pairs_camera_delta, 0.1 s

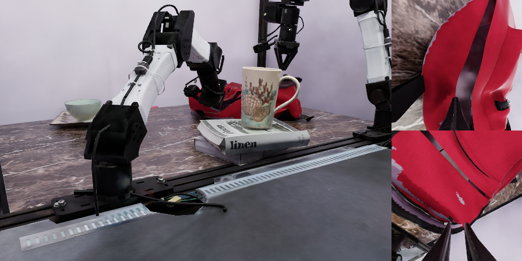R 310 -229 1238, -6 94 35, -1 -35 94, 25. L 74 -83 1205, 23 52 82, 39 -82 41, 0. Camera 269, -1 -97 -25

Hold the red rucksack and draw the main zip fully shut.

R: position x=+0 y=+0 z=+0 grip=+1 | L: position x=+10 y=+0 z=+9 rotation rx=+0.5 ry=+0.5 rz=-0.4
